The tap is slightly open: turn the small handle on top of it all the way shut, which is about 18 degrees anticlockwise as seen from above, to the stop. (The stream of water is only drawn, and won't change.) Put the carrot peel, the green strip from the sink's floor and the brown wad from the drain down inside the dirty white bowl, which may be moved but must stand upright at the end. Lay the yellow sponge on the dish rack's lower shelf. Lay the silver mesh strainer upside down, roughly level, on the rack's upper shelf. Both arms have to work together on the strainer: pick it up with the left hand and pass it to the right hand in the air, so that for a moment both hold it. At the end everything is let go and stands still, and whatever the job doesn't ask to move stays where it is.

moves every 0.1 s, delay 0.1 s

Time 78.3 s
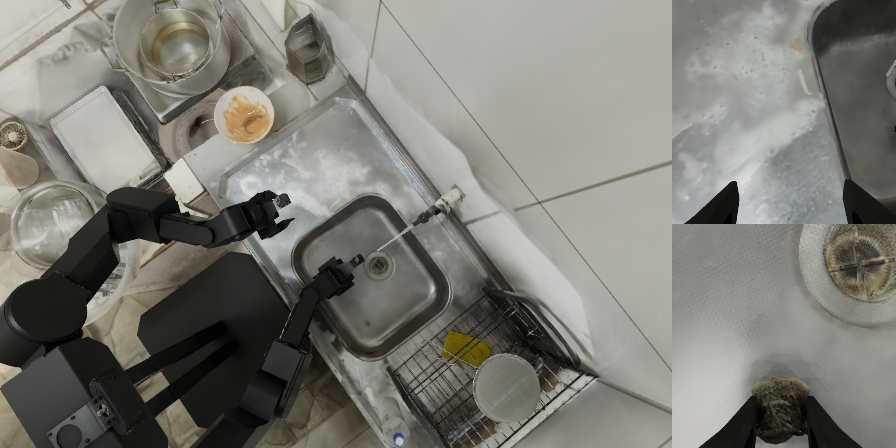C584 R506815247532592522560499420027e466755166 L468756287558576529544500410057e369741290

R482504510
R488500510
R491500508
R492499508
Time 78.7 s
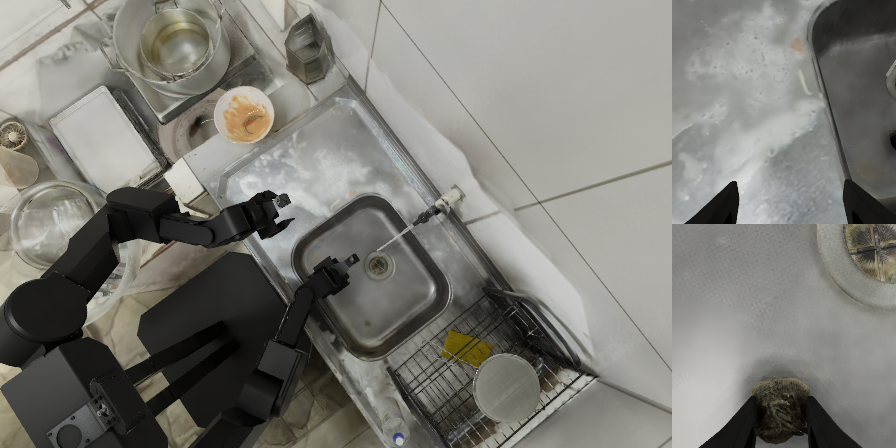C584 R503816248532592523560499420027e463756166 L468756287558576529544500410057e369741290

R491500508
R492500508
R493500506
R497500503
hold
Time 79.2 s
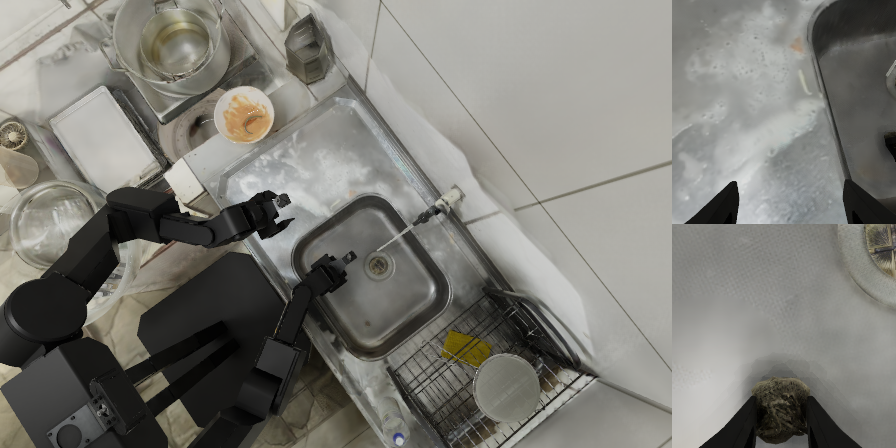C584 R501816250531592524561500421027e463756167 L468756287558576529544500410057e369741290

hold
hold
R500500500500500500519
R499500500500500500519
R500500500500500500513
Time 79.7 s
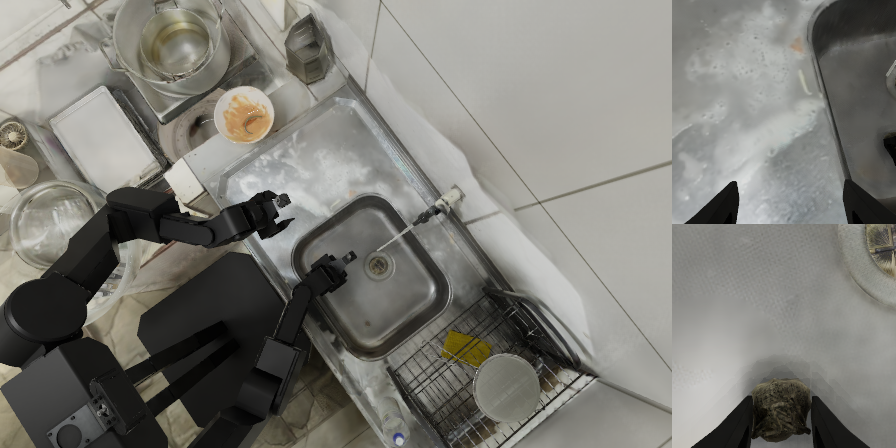C584 R501816250531592524561500421038e463756167 L468756287558576529544500410057e369741290

hold
hold
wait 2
R499486499
R498472499
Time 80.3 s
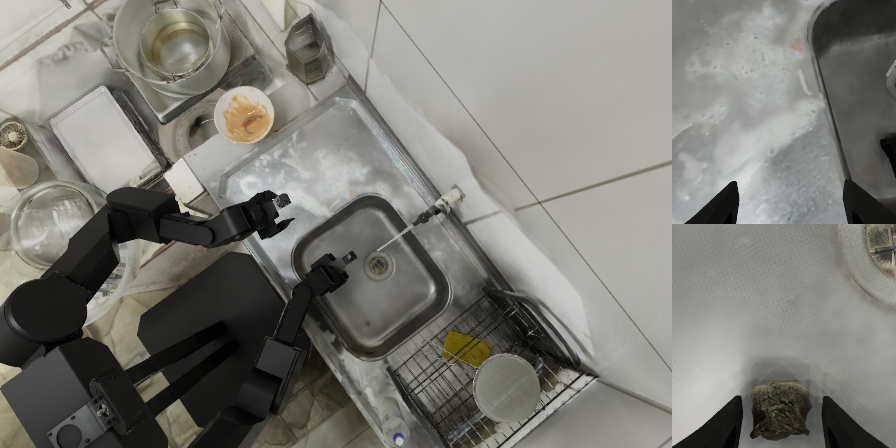C584 R500816249531592523560500420044e463756167 L468756287558576529544500410057e369741290

R505455494504498496500 L507506489499499502500
R514448484506497494500 L513512478498498504500
R526452465507497491500 L525520461496498506500
R530455457509496489500 L531527451494498508500e551511478
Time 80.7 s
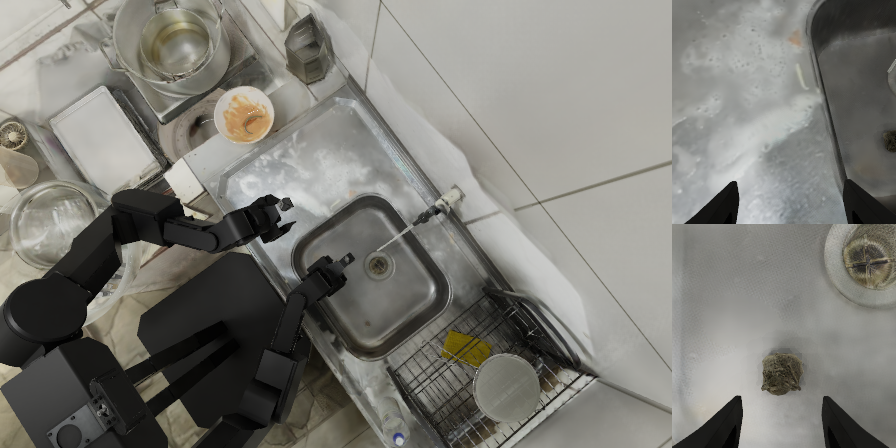C584 R500801246532591527563501422044e465757160 L469759282554579530547501411057e374742288

R529455454509495489500 L533530449494498509500e554509475
R529453454510495490500 L532529454496498509500
R530448456512495488500 L531531452495497509500
R529446455513495487500 L530532451495497510500
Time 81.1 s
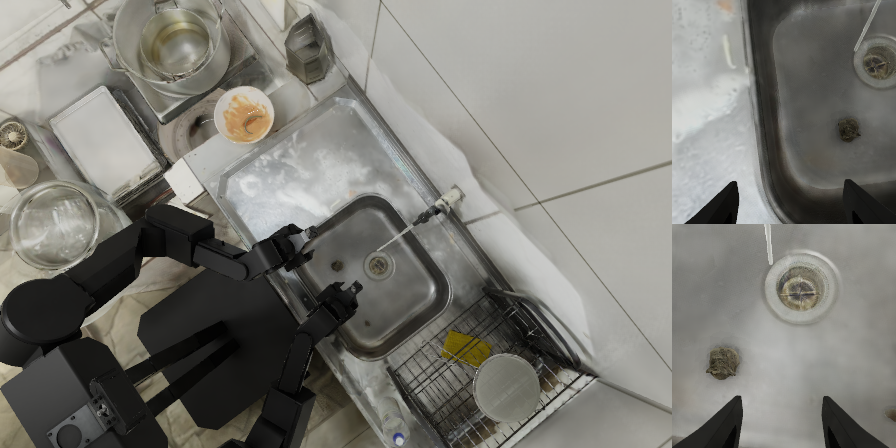C584 R509786231541582540570501428044e470755138 L481768264545586525550499413057e392746278

R523446455514494486510 L526538458496497509500
R521444456516493485510 L522543467498497507500
R517443458517493485513 L512552480498498507500e515506475
R518443457517493483509 L504558485497499507500e506508479
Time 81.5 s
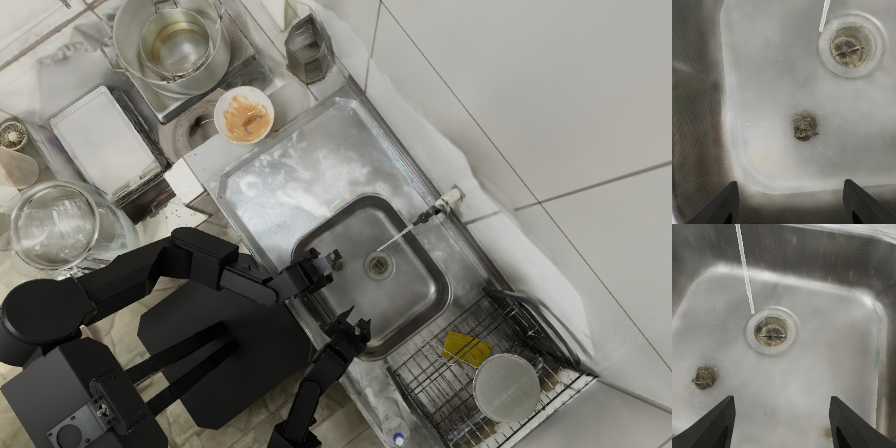C584 R516767216548562562577503437054e471749115 L492780250538590522552499415057e405749265

R513454466513494487509 L499557493499499507500
R511467472507497490505e494482467 L498556490497499506500
R506479487505499495500e496493485 L500546492498499505500
R504489492 L500538496498499505500
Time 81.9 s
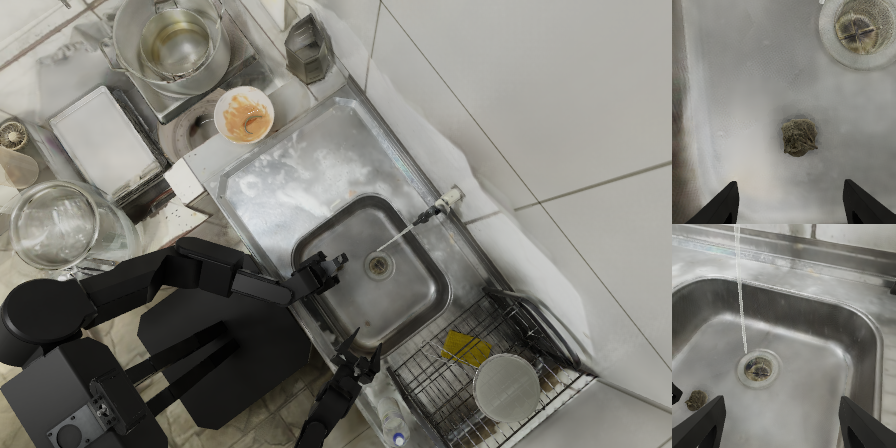C584 R520753206551543574583500444063e469742099 L495798249535591522552501415057e407751260

R503493496 L499524496498499503500
R503493496 L496514494498499503500
R503493496 L497508491498500502500
R503493496 L497507490497500502500
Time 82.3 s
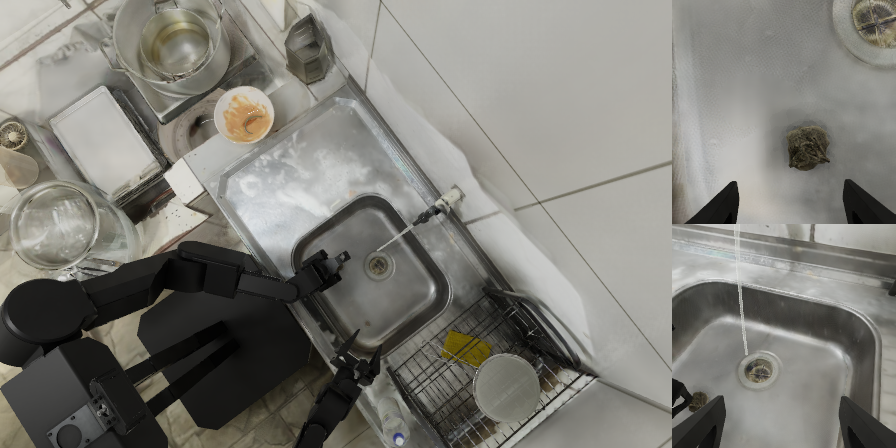C584 R520752206551543575582501443064e468742098 L495804251533592523553502415057e408751257

R503494496 L497507490498500502500
R502496497 L498507491
R501498499 L498506492
L497505495
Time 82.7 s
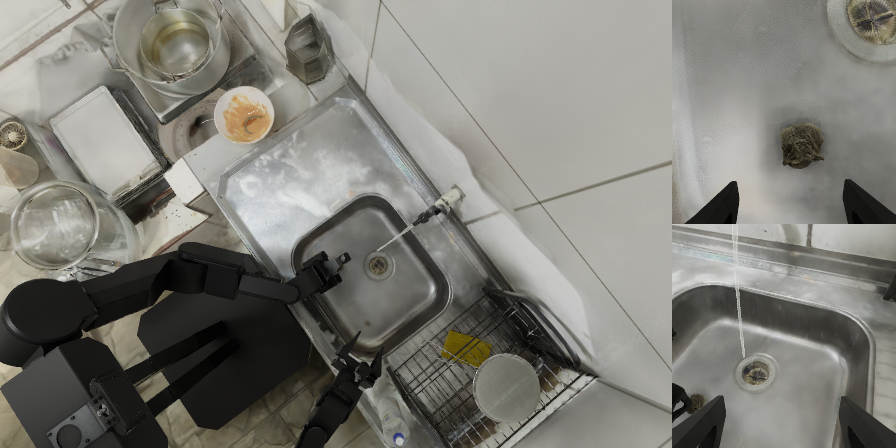C584 R521750205551542575582500443064e469741097 L495805249532592522553501415057e409751257

L498503498
hold
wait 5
L507511502
L515522504
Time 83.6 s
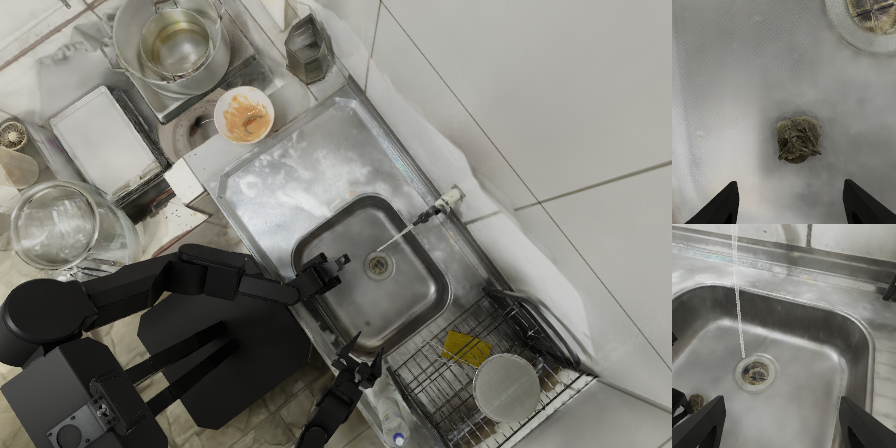C584 R521750205552542575582500443064e469741097 L495806248532592521553501415057e409752255

L514525505
L512520509
L512509513
L510503512
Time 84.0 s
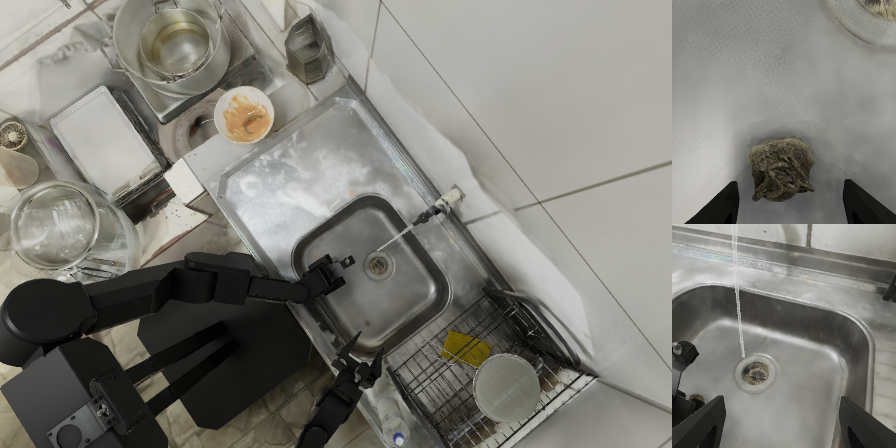C584 R521750205552542575582500443064e469741097 L498817247531593520552501415057e413751251

L500500500500500500500
L500500500
L504493499
L502493502
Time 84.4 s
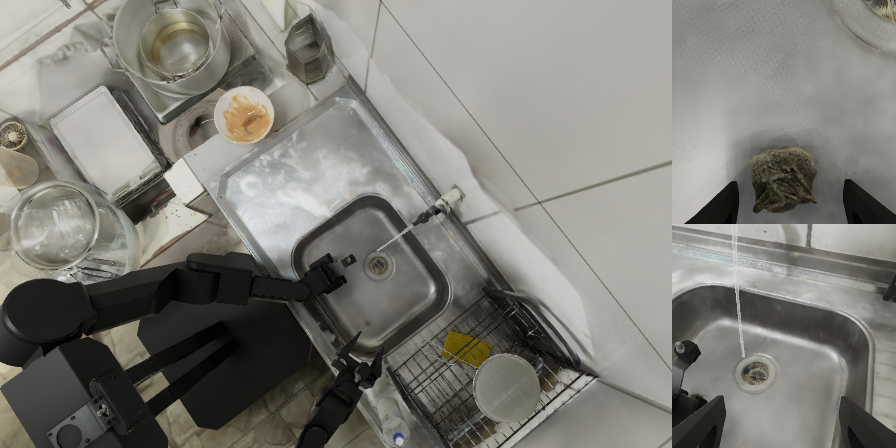C584 R521750205552542575582500443064e469741097 L499818247530593519553501415057e414750250

L503493502
L504494503
L504494503501501497500
L504494503
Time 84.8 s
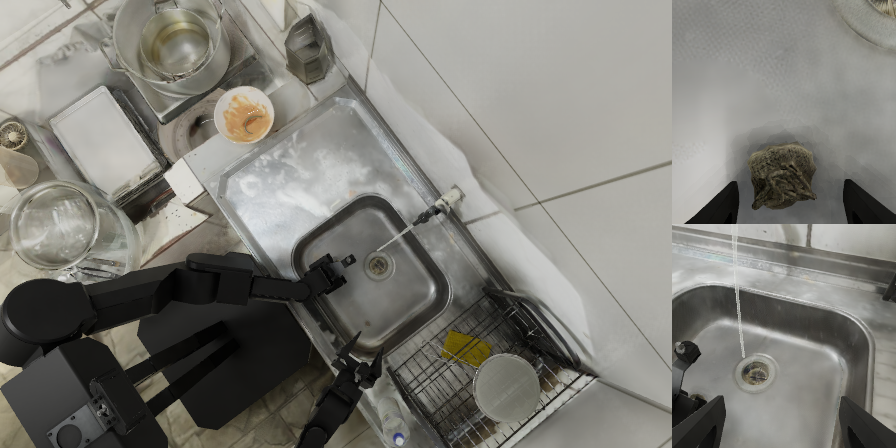C584 R521750205552542575582500443064e469741097 L499817247530594519553500415057e414750250

L502495502
L500498503
L499500503
L499501504
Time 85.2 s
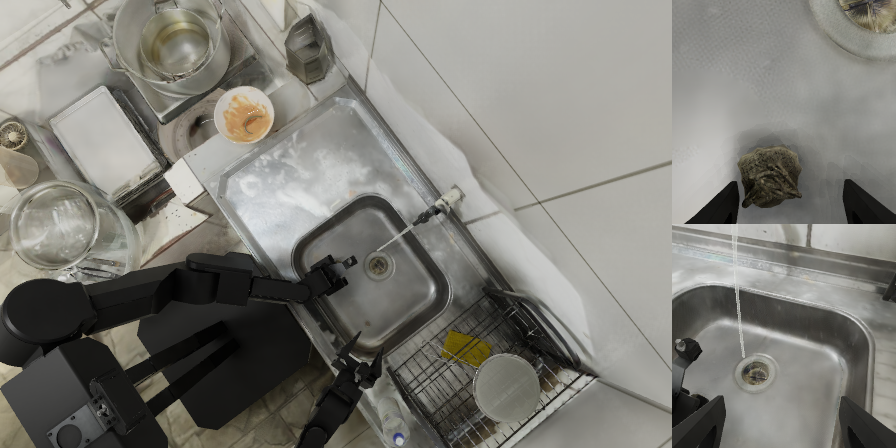C584 R521750205552542575582500443064e469741097 L500816246532593518552499415057e414750250

L498501504
L499501502
hold
hold
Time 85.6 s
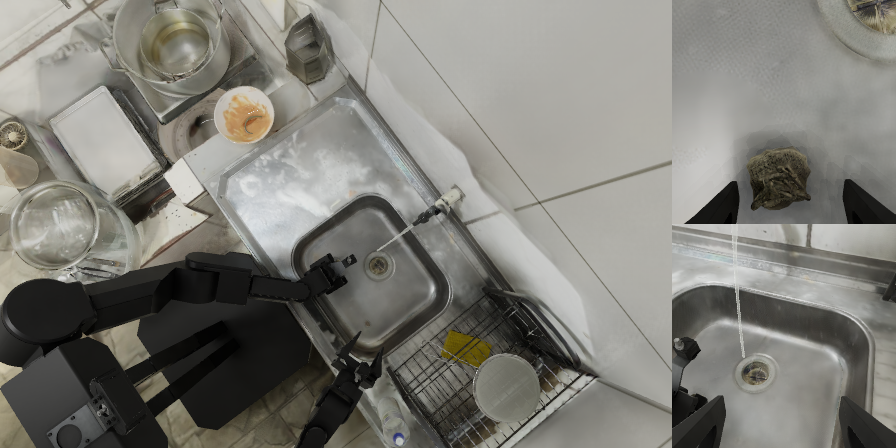C584 R521750205552542575582500443064e469741097 L500816247532593519552500415057e413751251

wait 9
L501501501500499501500
L503501503
L503502505
L505501505
L506499503
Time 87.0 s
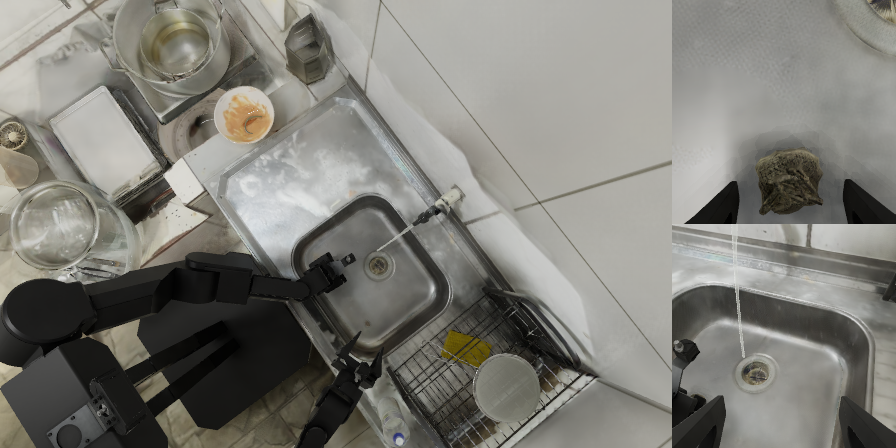C584 R521750205552542575582500443064e469741097 L499818248531593520553501415057e414750251

L507498504
L506499504
L506499504e510491506
L505499504e510491506
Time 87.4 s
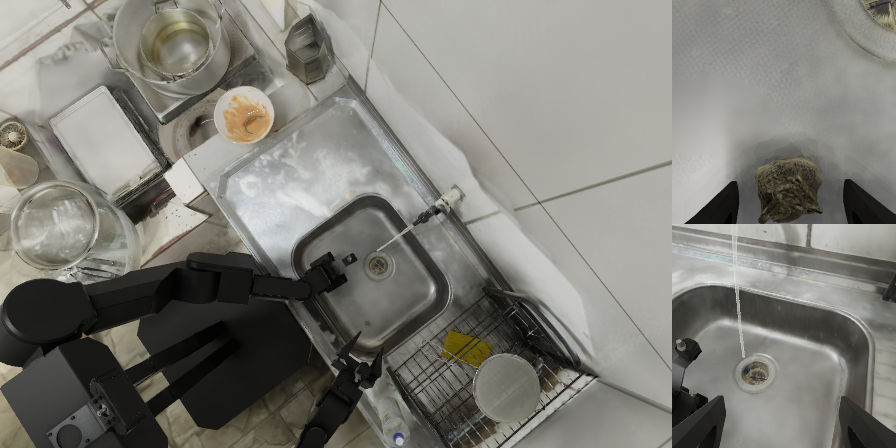C584 R521750205552542575582500443064e469741097 L500818249531593520553500415057e414750251

L503499506
L502499505
L503498505
L503498506
L503498505
L503498505
L503498505
L503498506
L503498506
L503498506
L503498505
L503498505
L503498505
L503498505
L503498505501499500495
L503498505501499500495
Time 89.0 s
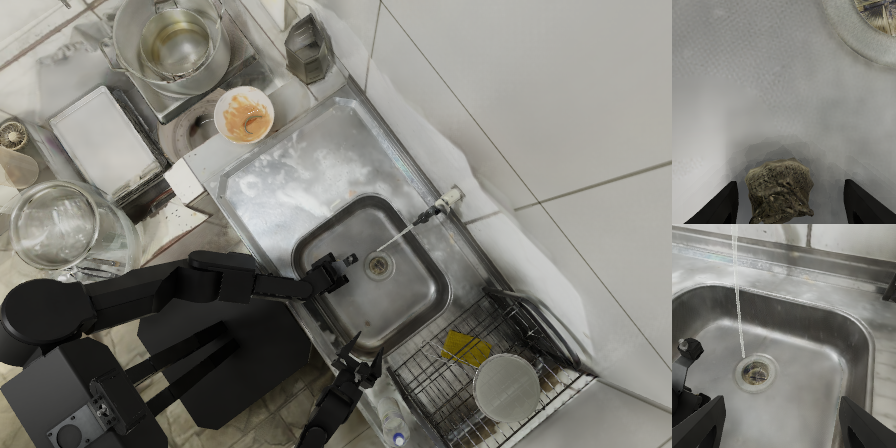C584 R521750205552542575582500443064e469741097 L501818248531593519553500415056e416749251

L503498505501500500490
L502498505501500500490
L503498503500500500490
L503498502500500500490
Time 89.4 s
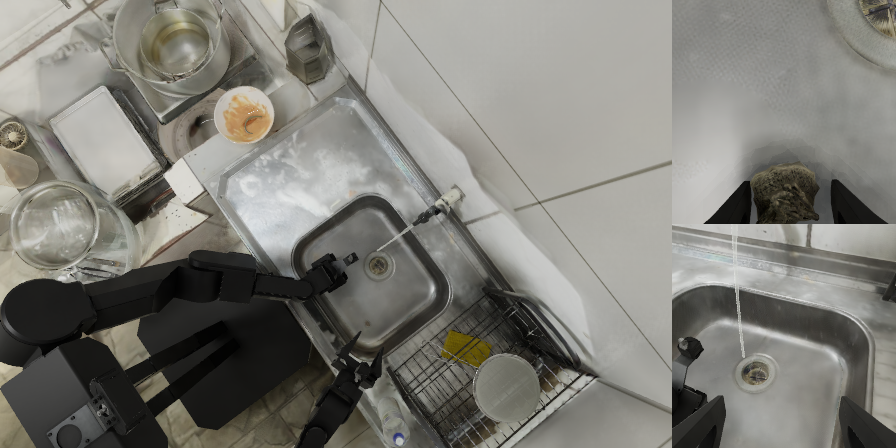C584 R521750205552542575582500443064e469741097 L501818249531593520553501415042e416748252

L502498502500500500490
L501499501500500500490
L501499500500500500490
L501499499500500500490
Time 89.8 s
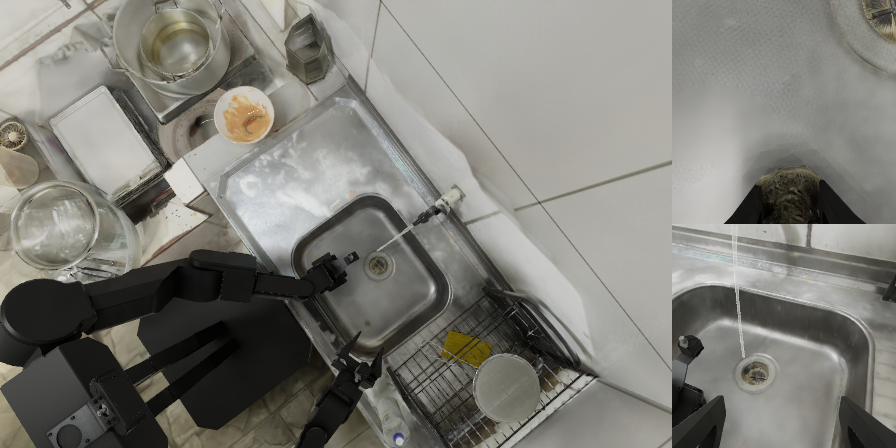C584 R521750205552542575582500443064e469741097 L501818250531593520553501415029e417748252

L501499500500500500495
L500500500500500500495
L500498501500500500495
L500496500500500500505
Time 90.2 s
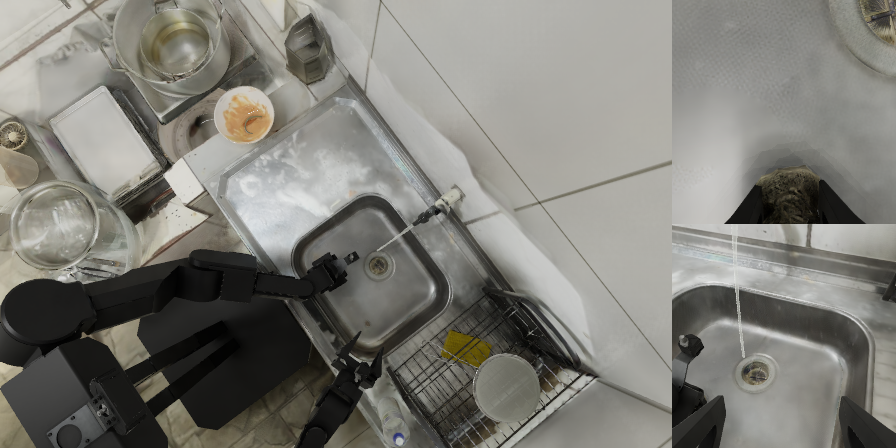C584 R521750205552542575582500443064e469741097 L501817250531593520553501415028e417748252

L501490499
L502485499
L505486500
L503492503
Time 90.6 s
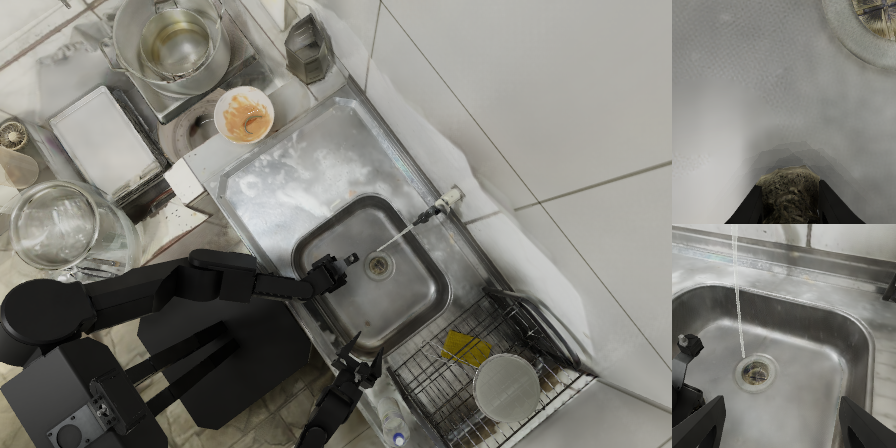C584 R521750205552542575582500443064e469741097 L501815248529594519553500415028e417748252

L501496504
L501496504
L501496504
L501496503
L501497502
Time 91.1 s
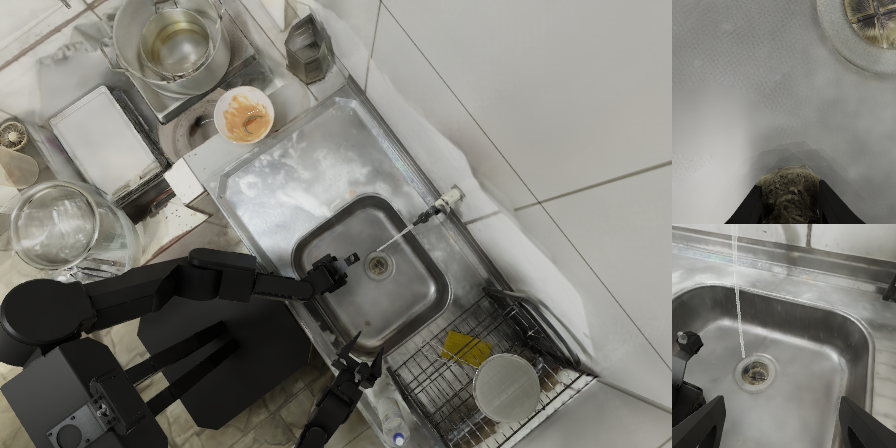C584 R521750205552542575582500443064e469741097 L501814249530593519553500415028e416748253

hold
hold
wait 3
L499487501
L499473501
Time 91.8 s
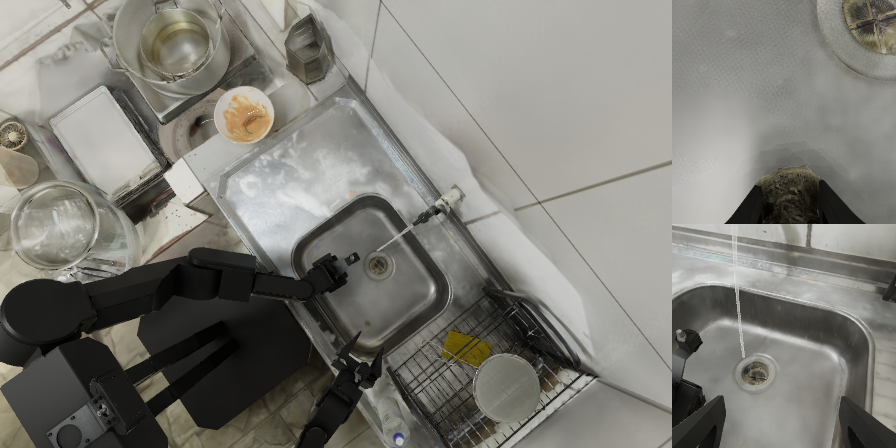C584 R521750205552542575582500443064e469741097 L501813249530593520553501415028e416748254

L500454506501500496500
L500443509502501494500
L497438515503501492500
L494439520503501491500
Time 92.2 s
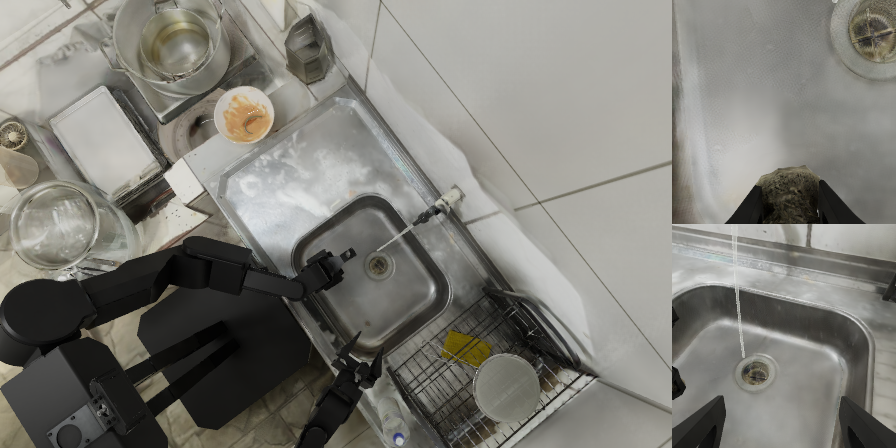C584 R521750205552542575582500443064e469741097 L498798253530593522555502416028e412747262

L488446527503500491500
L483451534504497492500
L479457539504496493500
L480460540504496492500
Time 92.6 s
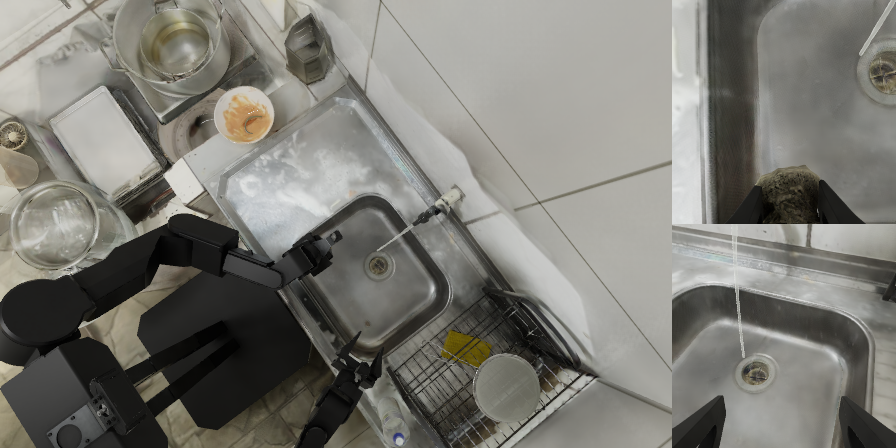C584 R521750205552542575582500443064e469741097 L491778265537588528558502418028e404743275

L478463544504495493500
L476465546503495494500e472481534
L475470550502496495500e468480534
L473476550501498497500
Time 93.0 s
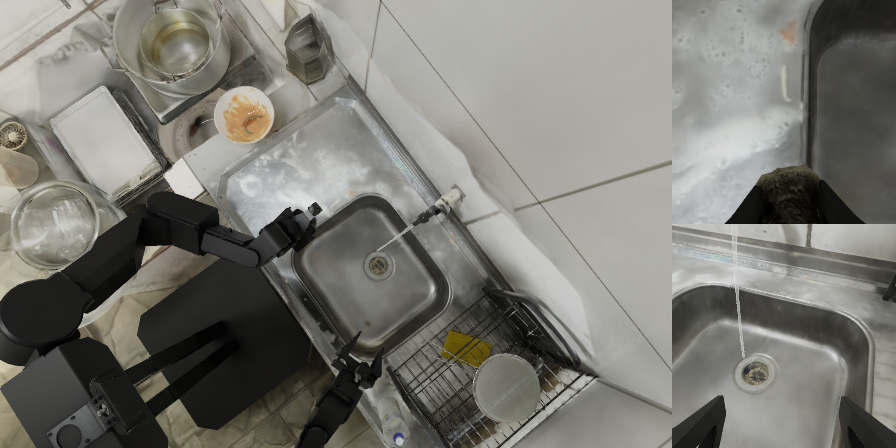C584 R521750205552542575582500443064e469741097 L481766283541584536563502422028e393737288

L471485551
L470492551499499500500
L467498552498498501500
L465505551497498502500
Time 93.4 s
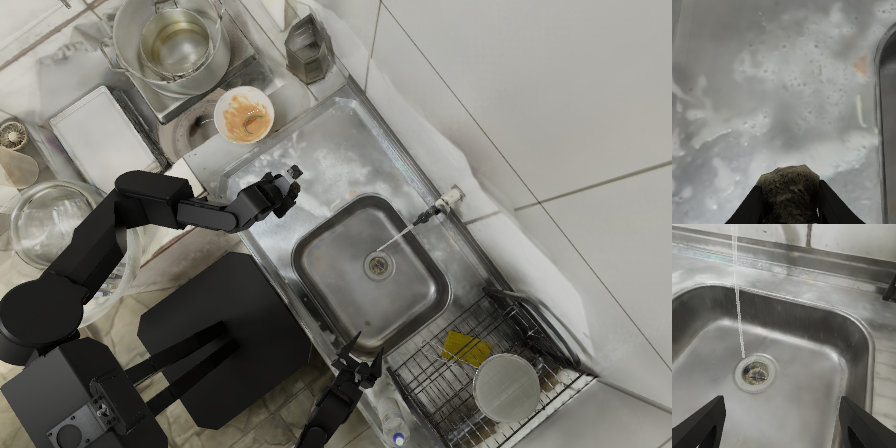C584 R521750205552542575582500443064e469741097 L470758304543582537564501423028e378730298

L463509551497498504500
L462509556497497504500
L461510559497496504500
L460511559497495505500
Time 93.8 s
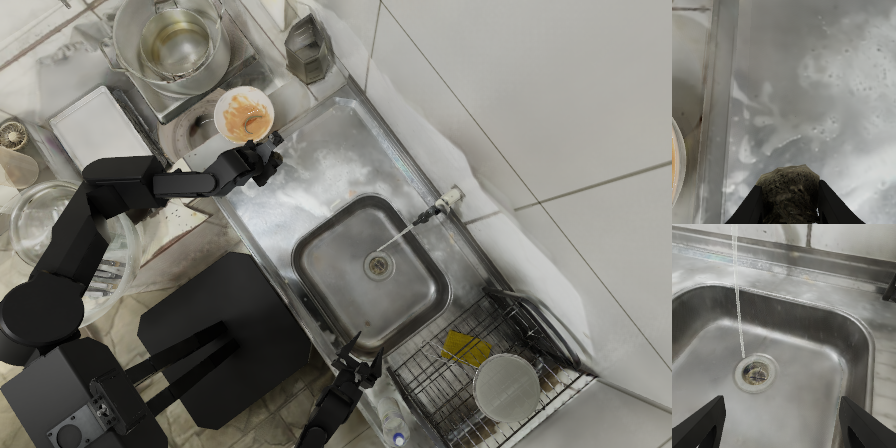C584 R521750205552542575582500443064e469741097 L459757323543584534562500421028e363723303

L460512558496496505500
L461511558496496504500
L461513559497495504500
L463515557497495504500
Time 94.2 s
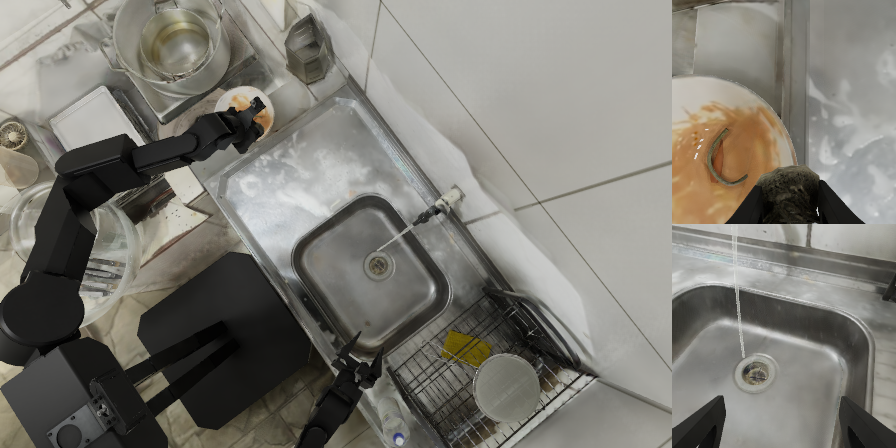C584 R521750205552542575582500443064e469741097 L446759343539587531561501421028e353716306

L473525541496495505500
L482531529495495504500
L492539513495497504500
L497544504494497504500
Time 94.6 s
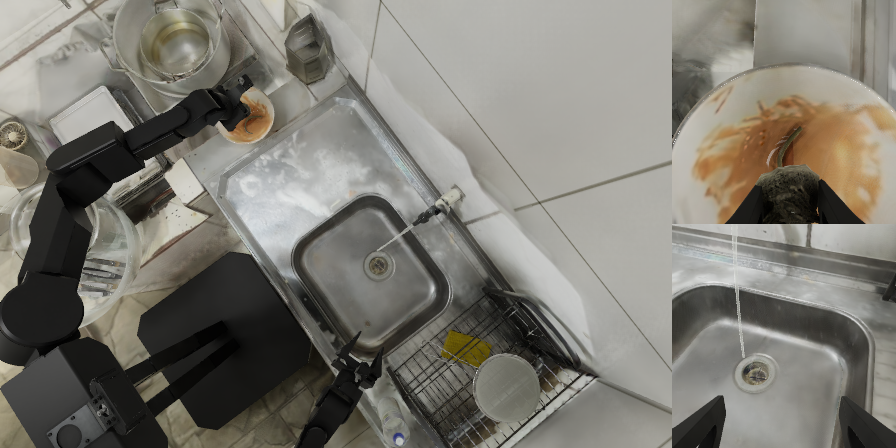C584 R521750205552542575582500443064e469741097 L435767358532590530564503423028e352714307

L505542495494499503500e520519494
L505536496495499503500e519517494
L502523498496498501500
L499514500497498501500
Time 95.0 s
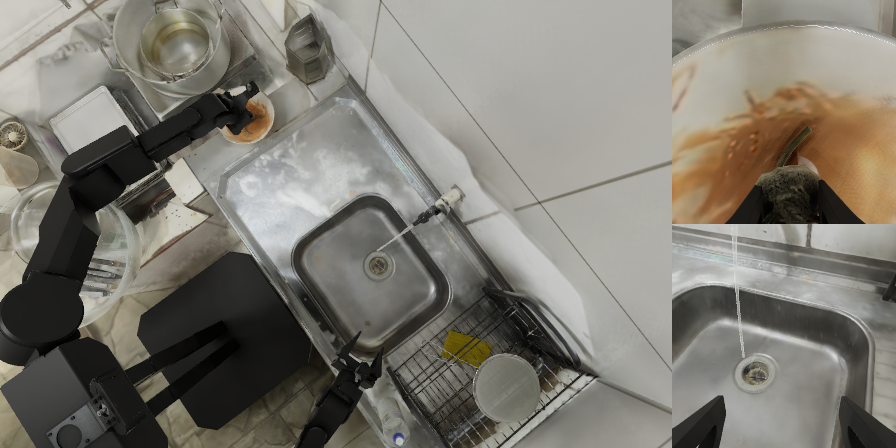C584 R521750205552542575582500443064e469741097 L436780358528593526564502423028e357718306

L500507499
L502506499
L503505498
L503505498
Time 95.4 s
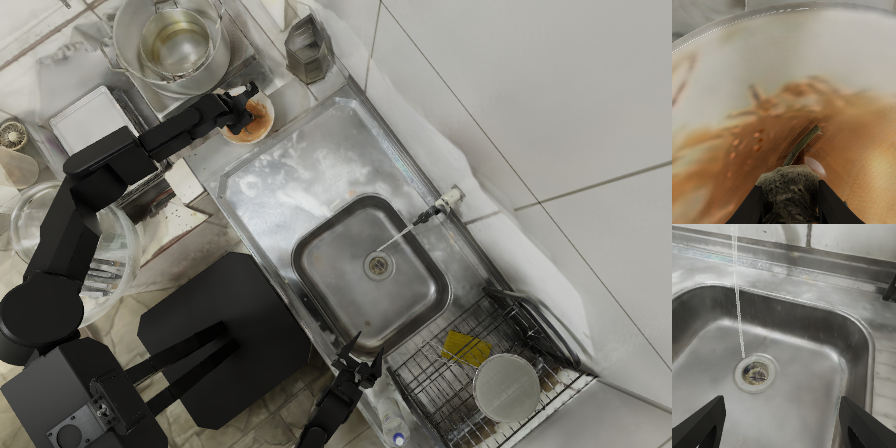C584 R521750205552542575582500443064e469741097 L435781358527593525564502423028e357718306

L503504498
L503502498
hold
hold
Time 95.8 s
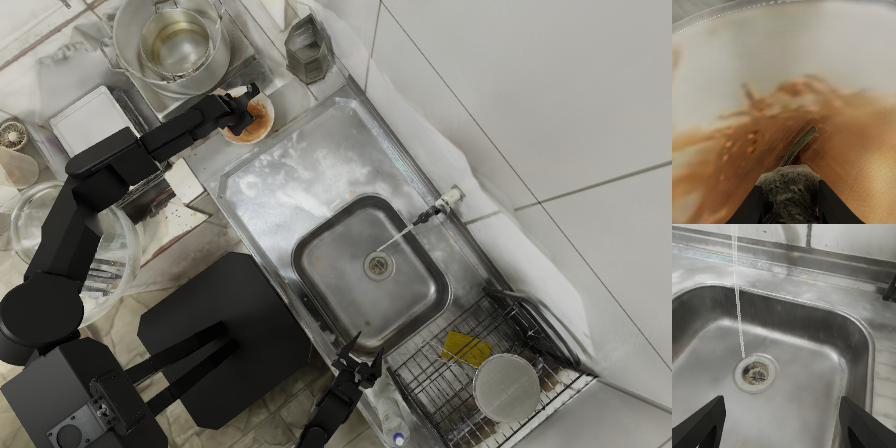C584 R521750205552542575582500443064e469741097 L435782358527593524564501424028e358719306

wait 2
L501500500500500500514
L500500500500500500513
L500499500500499499508
hold
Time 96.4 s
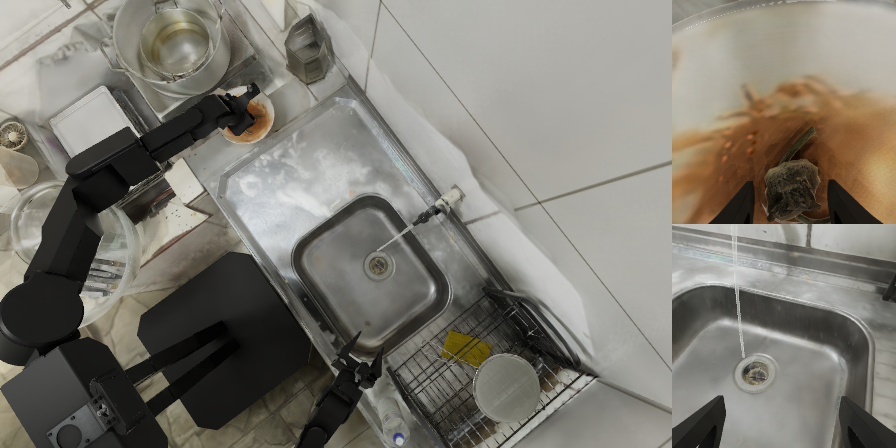C584 R521750205552542575582500443064e469741097 L436782358527593524565501424040e358719306

hold
hold
L499487499501501499500
L498474498503501498500
L499456497505501495500
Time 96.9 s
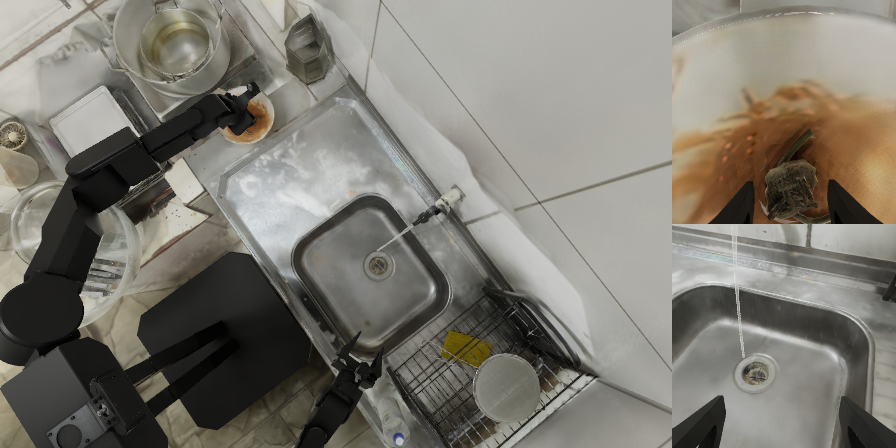C584 R521750205552542575582500443064e469741097 L437780357528593525565501424040e357718306

L494447500505500495500
L496452487506501494500
L504457473508502492500
L512470452508503491500
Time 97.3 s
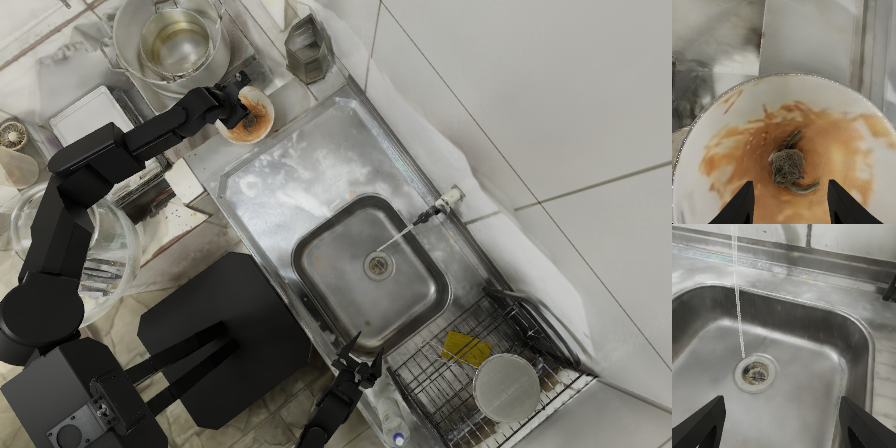C584 R521750205552542575582500443064e469741097 L437761356535588533567501426040e350715306

L516477443509503490500e486519487
L519481438509504490500e492524485
L523483435507504489500
L526482432508505489500
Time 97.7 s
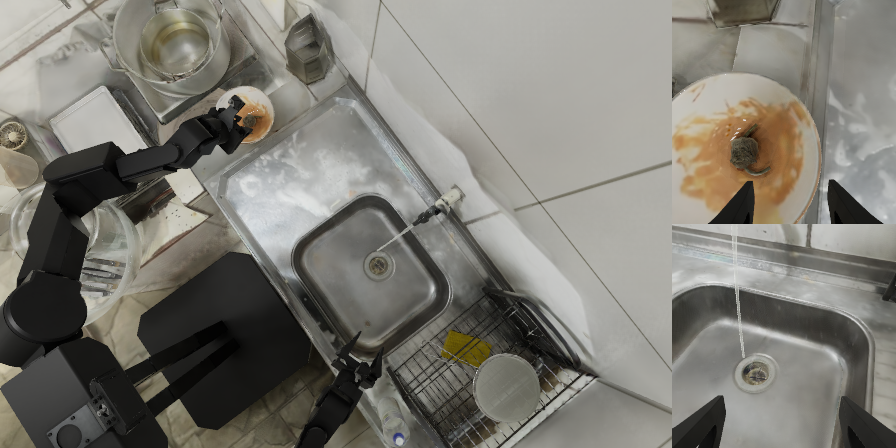C584 R521750205552542575582500443064e469741097 L442751339545577545569502427040e346720302

L522484433508505490500
L521487433506505490500
L520487435506504490500
L516491447504504493500
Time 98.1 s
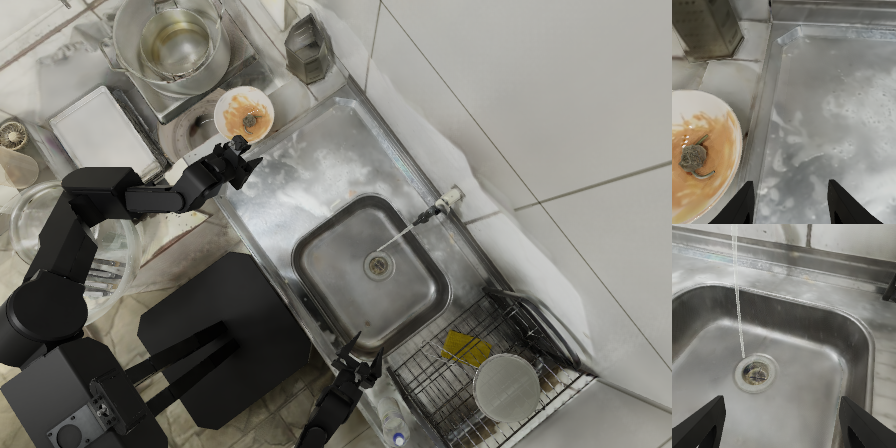C584 R521750205552542575582500443064e469741097 L450742318556562555569503427040e351729298

L511496458501505496500
L503498480e505512491
L501500489e501508493
L498504494
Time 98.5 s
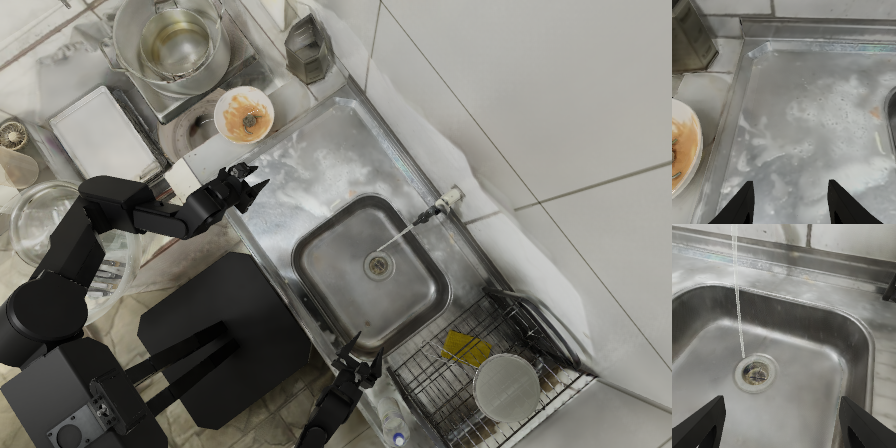C584 R521750205552542575582500443064e469741097 L454740306561557555566501425040e356734295

L497503497
L497503496
L497502497
L498501497
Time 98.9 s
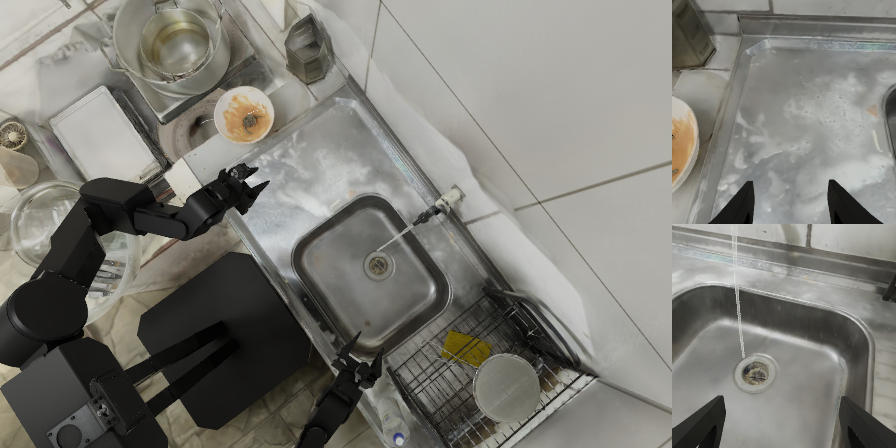C584 R521750205552542575582500443064e469741097 L454741305561558554566501425040e356735294

hold
hold
hold
hold
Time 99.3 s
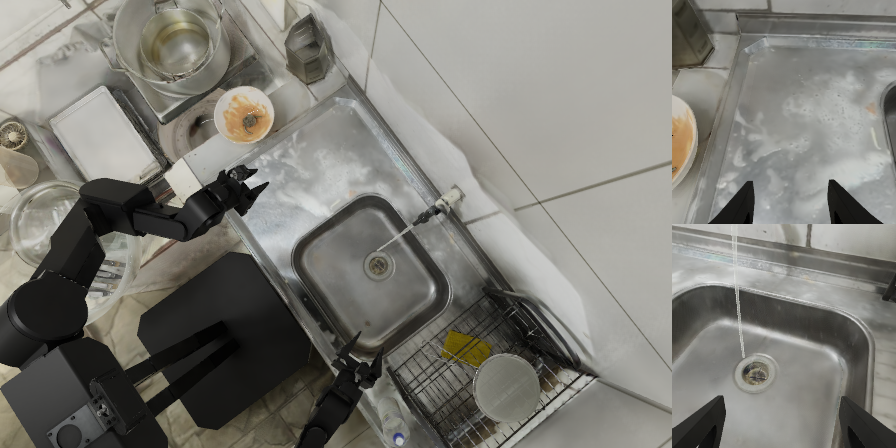C584 R521750205552542575582500443064e469741097 L454741305561558554566501425040e356735294

hold
hold
hold
hold
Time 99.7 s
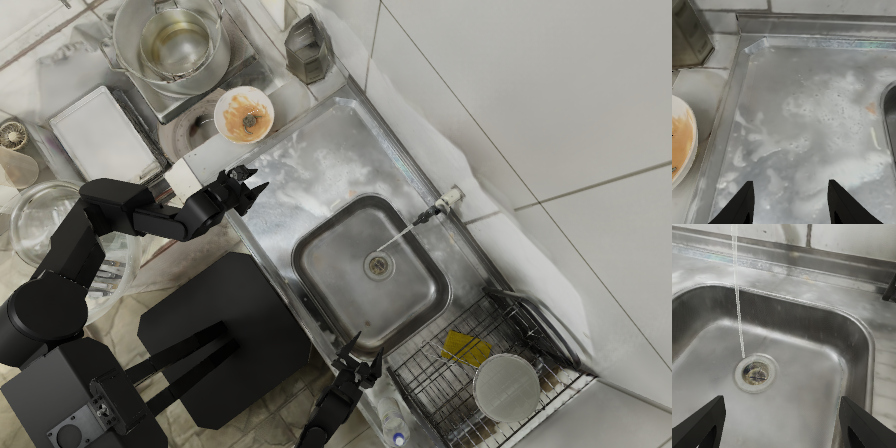C584 R521750205552542575582500443064e469741097 L454741305561558554566501425040e356735294

hold
hold
hold
hold
